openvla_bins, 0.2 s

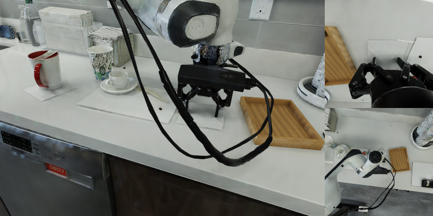R 112 13 643, -1 79 61, -97 -16 20, 79. Camera 348, 2 -85 -52

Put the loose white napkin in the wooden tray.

128 128 127 128 129 126 202
